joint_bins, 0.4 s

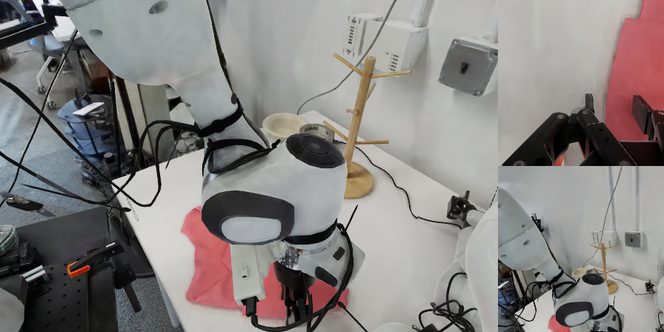R joints -14 27 -2 -133 4 160 -3, 491 -140 42, -1 0 -100, 28 96 0, 43. Camera 306 -406 602, 30 74 -61, 93 -38 0

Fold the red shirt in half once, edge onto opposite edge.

128 134 129 130 129 131 129 112
